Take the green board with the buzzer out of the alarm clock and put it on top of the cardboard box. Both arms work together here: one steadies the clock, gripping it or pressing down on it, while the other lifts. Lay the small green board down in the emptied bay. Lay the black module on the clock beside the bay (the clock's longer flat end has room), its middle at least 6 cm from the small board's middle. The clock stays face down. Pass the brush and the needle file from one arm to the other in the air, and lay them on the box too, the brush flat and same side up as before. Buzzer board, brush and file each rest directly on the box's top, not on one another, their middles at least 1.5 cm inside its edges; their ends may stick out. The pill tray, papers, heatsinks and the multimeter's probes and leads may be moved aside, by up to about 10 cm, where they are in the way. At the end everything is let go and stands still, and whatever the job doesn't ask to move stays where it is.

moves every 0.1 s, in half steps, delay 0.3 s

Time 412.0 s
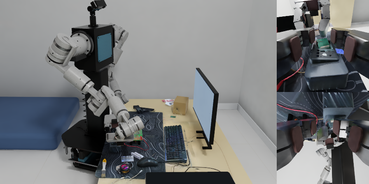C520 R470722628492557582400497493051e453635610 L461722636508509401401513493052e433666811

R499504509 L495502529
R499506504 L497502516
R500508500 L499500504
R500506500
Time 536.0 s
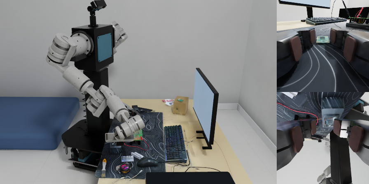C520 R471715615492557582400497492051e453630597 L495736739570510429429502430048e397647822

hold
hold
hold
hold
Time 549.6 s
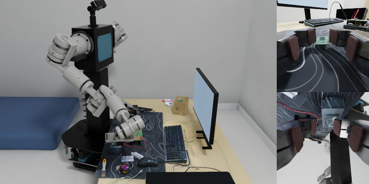C520 R471715615492557582400497492051e453630597 L494732740566511426425503434033e394644823

L497486497e489488529
L497488497503502501500
L497492497
L499496498
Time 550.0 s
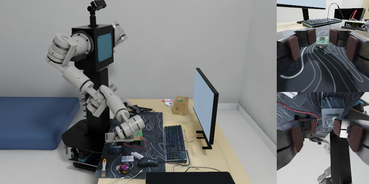C520 R471715615492557582400497492051e453630597 L494729739564512424424502435033e391641825

hold
hold
hold
L496498495500502500500
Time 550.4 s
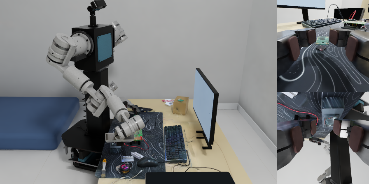C520 R471715615492557582400497492051e453630597 L494727739564513424423503436033e389640827

L494498489500504500500
L494496483500506500500
L491494480500508500500e507504525
L490492476499510498500e508504529
L487492475499510498500
L490494476500508500500
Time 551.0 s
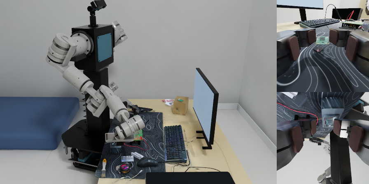C520 R471715615492557582400497492051e453630597 L493727736561513422421502438033e389640828

L492494477500508500500
L492492477500508500500
L490494478500508500500
L490494476499508498500e512506523
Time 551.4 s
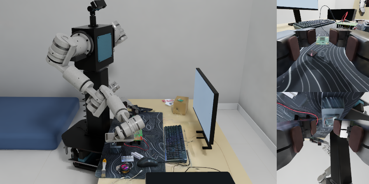C520 R471715615492557582400497492051e453630597 L490726731556513418418502443033e391641832

L491494475499508498500e513508525
L490492476498508501500
L490492478498508501500
L490494476500508500500
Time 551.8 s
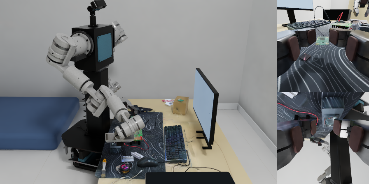C520 R471715615492557582400497492051e453630597 L488725726552512415414503448033e392641835

L491494475500508500500
L491492475499508498500
L490492478499508498500
L490492478500508500500e517508524
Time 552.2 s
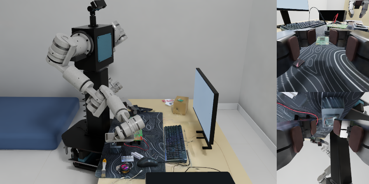C520 R471715615492557582400497492051e453630597 L486723721547512412412502453033e394643838

L490494476500508500500e517508526
L490494476500508500500
L491494475500508500500
L490494476499508498500
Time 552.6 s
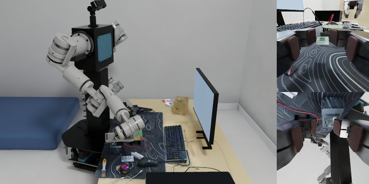C520 R471715615492557582400497492051e453630597 L484722716542512410409502458033e397644841

L490494476499508498500
L491494475500508500500
L491494475500508500500
L492494477499506498500
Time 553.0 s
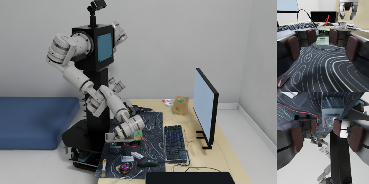C520 R471715615492557582400497492051e453630597 L482721711537511408407502463033e400646844

L490494478499506498500
L495496485
L499498496
hold
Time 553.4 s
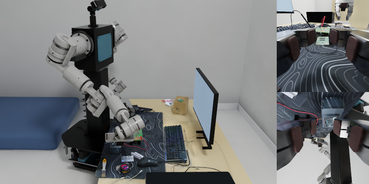C520 R471715615492557582400497492051e453630597 L480720706532511406405503468033e402647845

hold
L497502492500504500500
L495502485498506501500
L493500481496506499500
L492502484496506499500
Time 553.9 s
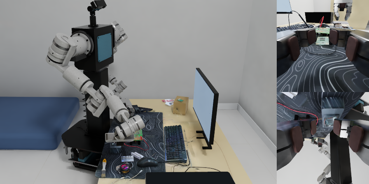C520 R471715615492557582400497492051e453630597 L480719705530511405405503470033e403648845

L494502483497506499500
L494502483497506499500
L494500483496506499500
L494502483496506499500
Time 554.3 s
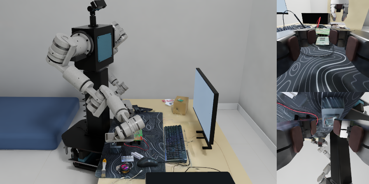C520 R471715615492557582400497492051e453630597 L479720702526509404403502474033e407651844

L494502483497508499500
L494500483497508499500
L494500483497506499500
L494502483497506499500
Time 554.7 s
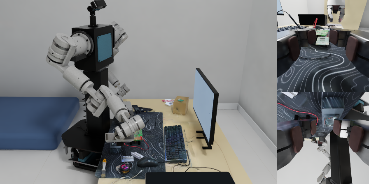C520 R471715615492557582400497492051e453630597 L477720698522506403402502478033e412654843

L493500481496506499500
L493500481496506499500
L494500483496506499500
L494500483497506497500
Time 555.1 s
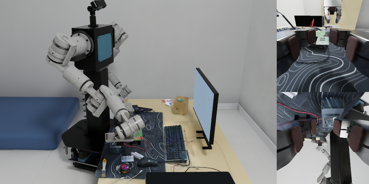C520 R471715615492557582400497492051e453630597 L475720694517504402401502483033e416657841

L497500491
hold
hold
hold
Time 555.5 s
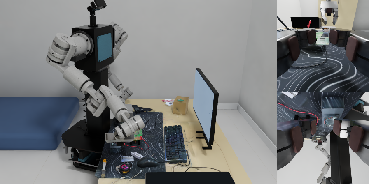C520 R471715615492557582400497492051e453630597 L474721691513501401401502487033e420659839

L497500492500502500500
L495500485
L494500483500502500500
L494500483500504500500
L495500480
